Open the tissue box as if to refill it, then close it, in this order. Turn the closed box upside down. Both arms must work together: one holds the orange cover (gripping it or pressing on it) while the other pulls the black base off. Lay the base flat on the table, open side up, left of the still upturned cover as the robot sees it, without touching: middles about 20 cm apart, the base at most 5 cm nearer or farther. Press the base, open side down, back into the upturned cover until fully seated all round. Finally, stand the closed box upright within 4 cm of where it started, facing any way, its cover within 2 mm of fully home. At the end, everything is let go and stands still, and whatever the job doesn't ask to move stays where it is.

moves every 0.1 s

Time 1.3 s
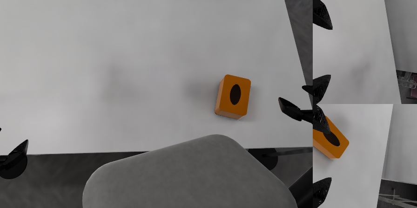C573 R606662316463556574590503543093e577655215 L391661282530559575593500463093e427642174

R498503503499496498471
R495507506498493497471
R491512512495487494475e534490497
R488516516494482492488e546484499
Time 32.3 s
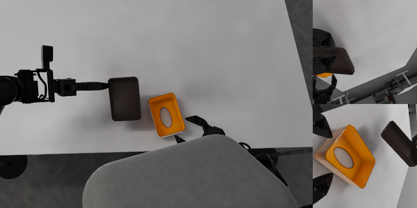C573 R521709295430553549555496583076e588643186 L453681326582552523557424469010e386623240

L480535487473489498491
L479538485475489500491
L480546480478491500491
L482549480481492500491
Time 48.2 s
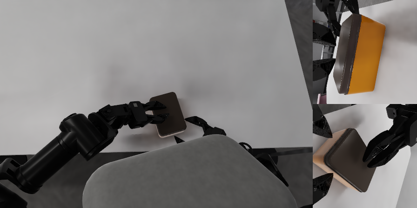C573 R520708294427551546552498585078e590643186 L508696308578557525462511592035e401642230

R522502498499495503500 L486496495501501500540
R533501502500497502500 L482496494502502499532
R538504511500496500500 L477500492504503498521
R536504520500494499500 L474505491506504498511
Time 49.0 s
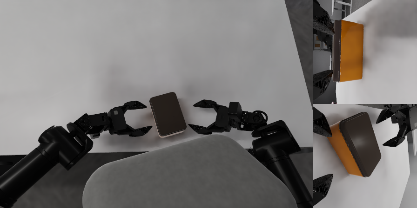C573 R532711308417550525529500596080e597647212 L493700303583550525472499596076e392635222

R486503540501487500500 L505528499
R488502534501490500500e481504553 L507522500
R490502522500492500500 L506516500
R491500516500495500500 L505511499
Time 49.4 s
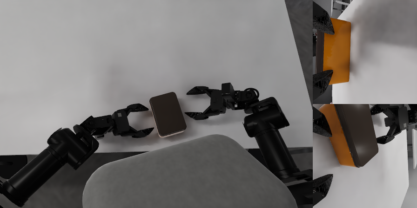C573 R527712321414549511512499599080e591649234 L494710303583550524472500596076e397639223

R492500508 L504507499e500499507
R492500502 L503505499e499498508
R495501499 L501504499
R497500499 L501502499
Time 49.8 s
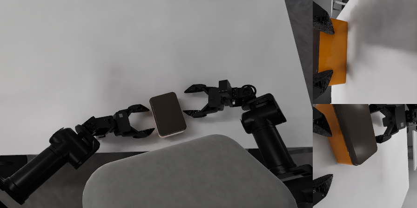C573 R525712322414550510511499599080e590649237 L495712303583550524472500596076e397639225

R498500499
hold
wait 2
R495500499 L505500501
R491500498 L509500503
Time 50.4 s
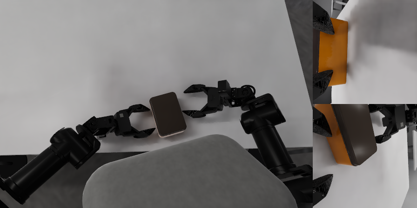C573 R524712322414550510511499599080e589649236 L496712303583550524472500596076e397640225

R489500497 L511500503
R489500497 L511500503
R488500496 L512499502
R487499494 L513496501
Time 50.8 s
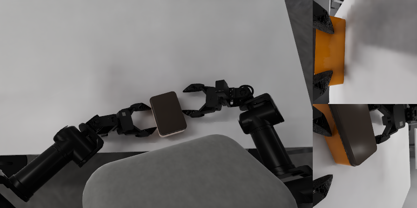C573 R523713323415551512513499599082e589649236 L497713305582552524472500596078e399640227

R488495493 L513491500e499498508
R489491493 L514485500501501497500e497496509
R491484493500498502500 L516477500496503493500
R494479494500499503500 L518470502490503488500
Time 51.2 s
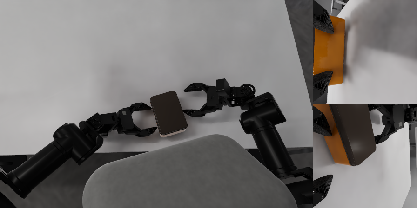C573 R524710323415552512514499599082e590649234 L498711305584551521472507596079e398639229

R495476496500500503500 L519466505484501483500
R496476496 L520466505480500480500
R495477496500499502500 L519467507479499480500
R495479496 L517469508478498480500
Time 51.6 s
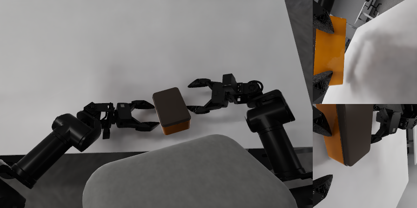C573 R527702325416552515517499599082e594648232 L501703305594534509476543587079e402641234

R494481495500499503500 L517471509477496481500
R494482495500499503500 L516473509476495482500
R493483495499499503500 L515474509476494482500
R493484495499499503500 L515475510476493483500
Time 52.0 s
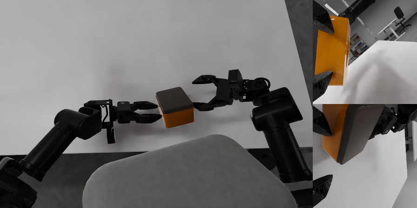C573 R530696327417552518520499598082e596647231 L504696308599515508484576562079e407644237

R492484494500499503500e497502495 L515478509474493485500
R492486494500498503500e496503495 L515480508474492486500
R491488494500498504500 L514483508474491487500
R491488494500499504500 L514487504472491488500
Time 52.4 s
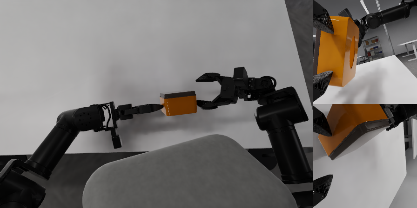C573 R533693327417552520522498597082e596647229 L506691312598503519492596525079e411646237

R491490494499499503500 L514490502471491490507
R491491494500499503500 L514491501472491491500
R491493494500498504500 L515494499471491492500
R492496493500499504500 L516496496471491493500
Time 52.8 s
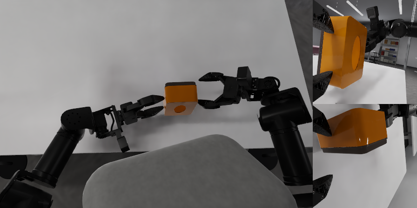C573 R535692328418552522524499597082e597647228 L507690315594505533499599487080e415649232

R493499493500499503500 L517498494471493495500
R493500493500499503500 L517499493471494496500
R494502493500499503500 L518500492470496496500
R495506493500500503500 L519501490470499495500
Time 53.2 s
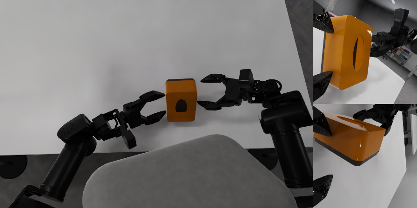C573 R537694327418552524526498596083e597647227 L509695315590521539507580440080e419653222

R496508493 L520501491471501495500
R496510493499500503500 L520502492471501496500
R496512493 L520503492472501497500
R496513493499500502500 L520504493472501497500
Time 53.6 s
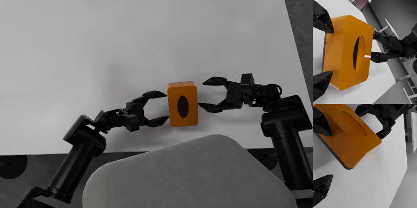C573 R540698326418551525528498596083e597647225 L511700313589534529509550414080e423654220

R496515494500501502500 L520505495472501497500
R496516494 L520505497473502498500
R497517493499500503500 L519505497478503498500
R497516494 L517505499483503498500
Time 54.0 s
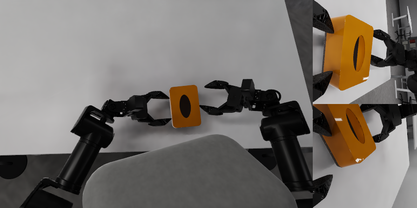C573 R543705326419551528532498595083e596648225 L514707312589543511509508401080e428655226

R495513495 L515504500489502498500e504498519
R494510495499499502500 L514503500494502498500e500497516
R491508494 L511504499498502499500
R490507494 L510504498
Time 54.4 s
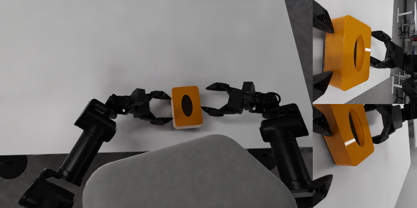C573 R545709326419551529533498594082e595648226 L516710313590544506507499400080e428654232

R492505495 L507501498
R495504495 L504499497
R499503496 L500499497e492497503
R504502497 L495500497e489497503
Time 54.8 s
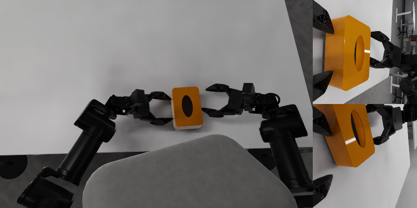C573 R545711325418550527531499595082e595648227 L516710312590542506507499400078e427653233

R503501498 L495501498
R503500500 L497501499
L499500499500500500514
hold
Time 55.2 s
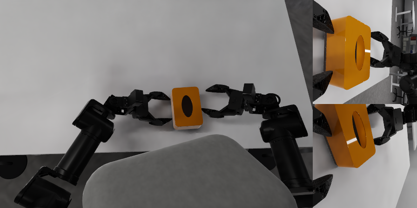C573 R546711325417549527531500595082e595648227 L515710312590542506506500400082e426653233

L500501500500500500496
L500501500500500500490
L500500499500500500490
L500500500500500500495
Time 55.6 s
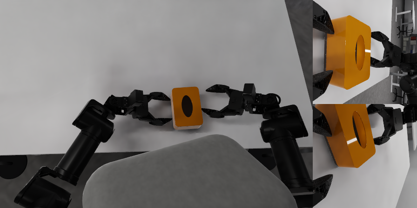C573 R546711325417549527531500595082e595648227 L515710312590542506506500400077e426653233

hold
hold
hold
hold
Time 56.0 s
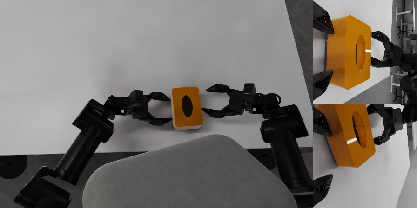C573 R546711325417549527531500595082e595648227 L515710312590543506506500400076e426653233

R506498503500501500482 L498498500
R513496505500500500482 L496497500
R514481505500500499486 L491495499
R510467504500500499494 L488494499
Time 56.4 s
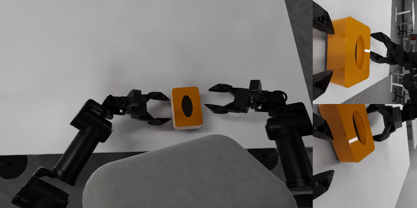C573 R550706326418550527531500595064e598646228 L513708312590542506506500400076e424653232

R500454502501497496500 L484492500
R494451501500494492500 L481490499
R480469503500488484500 L479490499
R470491506499484477500 L480490499
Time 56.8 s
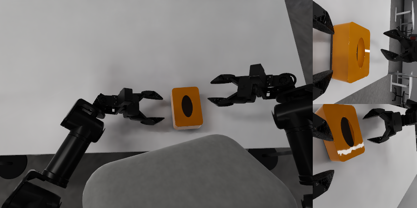C573 R549693327423561520524498597064e604642229 L507705311590542506506500400076e420652230

R461499504498481476500e492493547 L480489499
R463499505498481476500e485493552 L480489499
R469498505499486482500 L485492500
R476497505500490488500 L489495500
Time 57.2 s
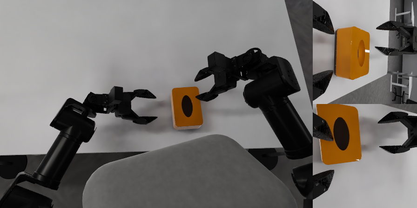C573 R536693329445583501500498600064e599639247 L500701311590542506506500400076e415650228

R486500502499494492500 L493497499
R489501501499495494500 L494498499
R495501500500497497500 L496499499
R497501500 L498500500
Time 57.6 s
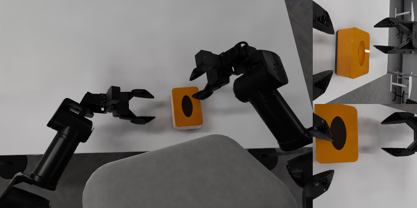C573 R532693330452588497493500600064e596638254 L498699311590542506506500400076e414650228

hold
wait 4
R496508499
R493516498
R488524497
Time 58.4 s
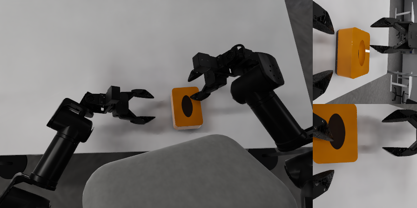C573 R530697330452588497493499600064e595639253 L498700311590542506506500400076e414650228

R486528497
R488523497
R491517498
R494510500
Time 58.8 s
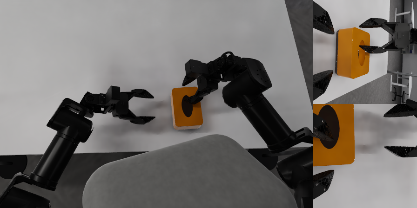C573 R526705329452588497493499600064e591641253 L498700311590542506506500400076e414650228

R496507499
R498503500
hold
hold
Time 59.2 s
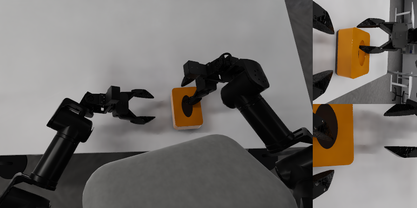C573 R525707329452588497492500600064e591641253 L498700311590542506506500400076e414650228

hold
R500500500500500500460
R500500500500500500460
R500500500500500500460
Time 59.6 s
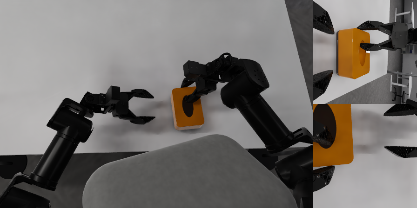C573 R525707329452588497492499600045e591641253 L498700311590542506506500400076e414650228

R500500500500500500460
R500500500500500500460
R500500500500500500460
R500495500
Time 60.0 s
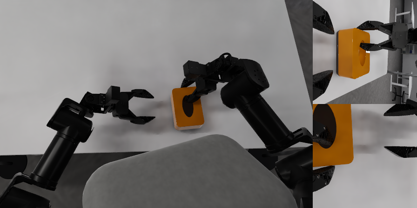C573 R525707329452588497493500600045e591641253 L498700311590542506506500400076e414650228

R500490500
R504480501500501500490
R509472504
R527476511501503500490
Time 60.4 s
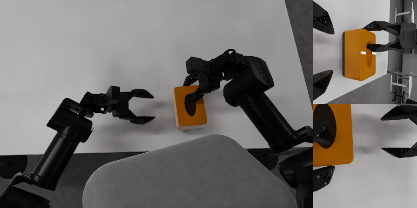C573 R527701328453588496493501600045e592640253 L498700311590542506506500400076e414650228

R543485514501506500490
R556494515501508500490
R557498514500508500490
R559499514500509500490
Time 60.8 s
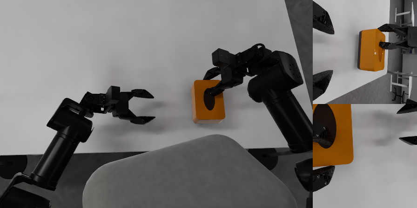C573 R546698333453588501502500600045e601636251 L498700311590542506506500400076e414650228

R558498515500509500490
R560499514500509500490
R559498515500509500490
R548505513500507500490
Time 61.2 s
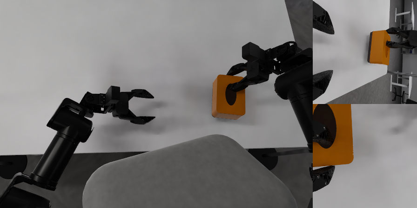C573 R572699339453588507515500599045e607632250 L498700311590542506506500400076e414650228

R536511510501505500490
R518515505500503500490
R507514503
R500510502
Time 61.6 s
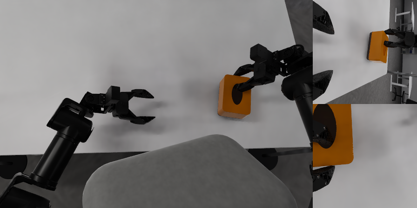C573 R579704341454588509519500598045e607631251 L498700311590542506506500400076e414650228

R500508501
R500505502
R499503502
hold
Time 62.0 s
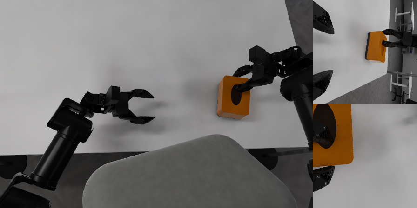C573 R579707341454588509519500598045e606632251 L498700311590542506506500400076e414650228

hold
hold
hold
R500500500500500500519
R500500500500500500519
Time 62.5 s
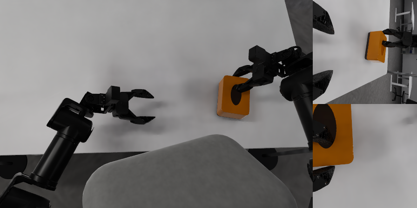C573 R579707342454588509519500598051e606632251 L498700311590542506506500400076e414650228

R500500500500500500517
R500499500500500500508
hold
hold
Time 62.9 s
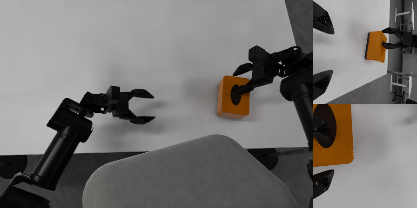C573 R579707342454588509519500598063e606632251 L498700311590543506506500400076e414650228

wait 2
R503493499
R507487499
R514475498
R517467497
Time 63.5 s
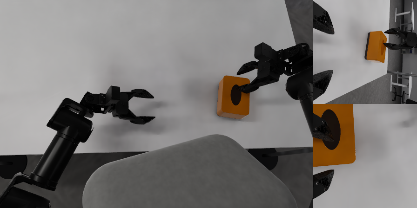C573 R582700341454588508518501598063e609630250 L498700311590542506506500400076e414650228

R517468499
R514474498
R510482498
R507487499
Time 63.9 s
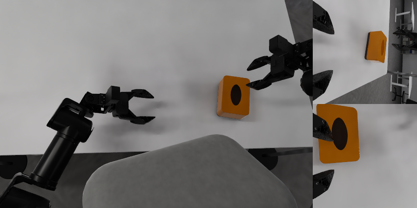C573 R588690340454588509519500598063e613626249 L498700311590542506506500400076e414650228

R503493499
R501497500
hold
hold
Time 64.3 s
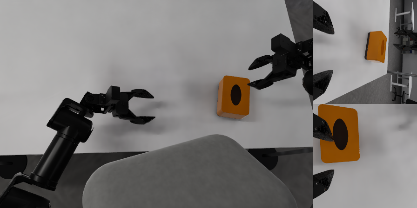C573 R588689340454588509519500598063e613626248 L498700311590543506506500400076e414650228

hold
hold
hold
hold
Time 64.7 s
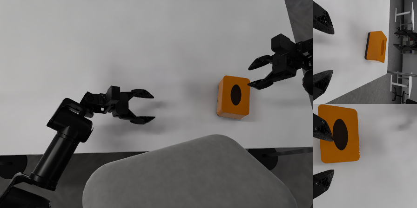C573 R588689340454588509519500598063e613626248 L498700311590543506506500400076e414650228

hold
hold
hold
hold
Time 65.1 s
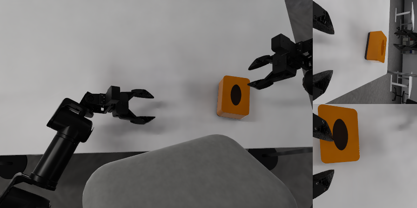C573 R588689340454588509519500598063e613626248 L498700311590543506506500400076e414650228

hold
hold
hold
hold
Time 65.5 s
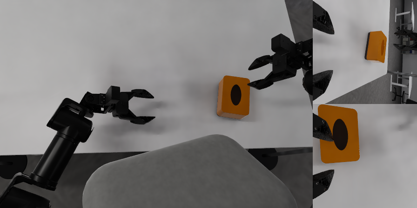C573 R588689340454588509519500598063e613626248 L498700311590543506506500400076e414650228

done
